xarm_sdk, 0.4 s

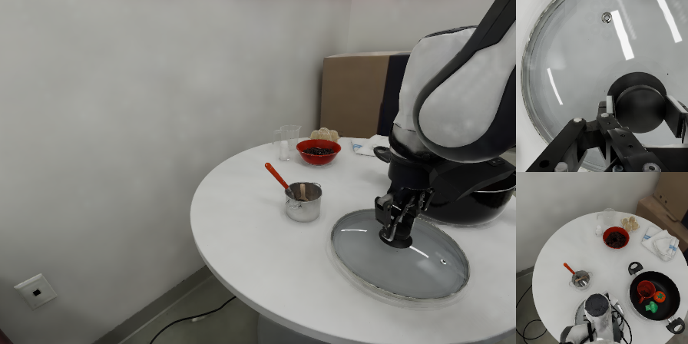R 413 12 68, 0 0 -100, -3 100 0, 46. Camera 161 398 412, 83 -32 -46, -39 -92 -6
arm.set_servo_cartesian([413.2, 12.4, 68.1, -179.8, -0.3, -178.2])
arm.set_gripper_position(461)

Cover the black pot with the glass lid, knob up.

arm.set_servo_cartesian([427.7, -47.0, 196.1, -180.0, 0.0, -178.2])
arm.set_gripper_position(62)
